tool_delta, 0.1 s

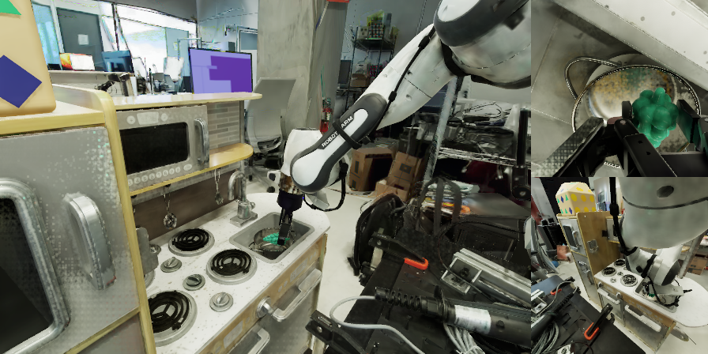R 67 471 701, -12 99 -1, -11 -3 -99, 41. Camera 549, 1 36 93, 100 -3 0

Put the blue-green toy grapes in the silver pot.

R490488544502498498460
